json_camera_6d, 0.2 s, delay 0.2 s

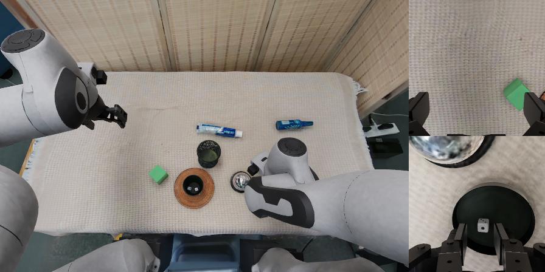R 227 222 805, 3 60 80, 81 -48 33, 26. L -292 -32 661, 1 39 92, 100 -5 0, 85. Camera 876, -1 -37 -93
{"right": {"position": [0.227, 0.222, 0.805], "rotation": [-0.583, -0.639, 0.502, 0.812, -0.481, 0.331], "gripper": 0.026}, "left": {"position": [-0.292, -0.032, 0.661], "rotation": [-0.045, -0.921, 0.386, 0.999, -0.046, 0.004], "gripper": 0.085}}

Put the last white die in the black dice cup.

{"right": {"position": [0.228, 0.229, 0.820], "rotation": [-0.584, -0.643, 0.495, 0.811, -0.489, 0.322], "gripper": 0.026}, "left": {"position": [-0.292, -0.032, 0.661], "rotation": [-0.044, -0.921, 0.386, 0.999, -0.046, 0.004], "gripper": 0.085}}
